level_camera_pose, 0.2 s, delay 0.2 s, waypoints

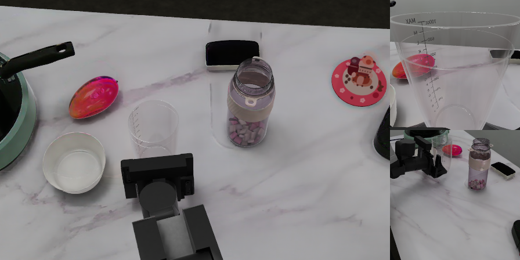R -72 1039 483, -12 23 97, 99 2 12, 71. Camera 1066, 0 88 47, 100 0 0
R482760371488523597599502512071

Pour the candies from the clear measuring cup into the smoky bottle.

R481762371486521597599500514067
